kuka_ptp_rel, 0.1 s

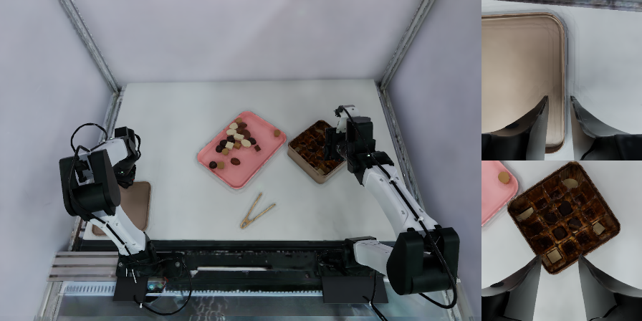R joints 6 67 46 -19 -1 1, 330 -273 164, 77 8 -63, 10 -99 -1, 44. L joints 13 102 56 -39 -36 -78, 282 443 29, -5 58 -81, 100 7 -2, 26. Camera -171 -3 957, 50 3 -87, 0 -100 -3

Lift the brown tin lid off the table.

R: GRIP(42.2)
L: PTP_REL {A1 0.01, A2 -0.07, A3 -0.03, A4 -0.01, A5 0.00, A6 0.02}
L: GRIP(25.7)
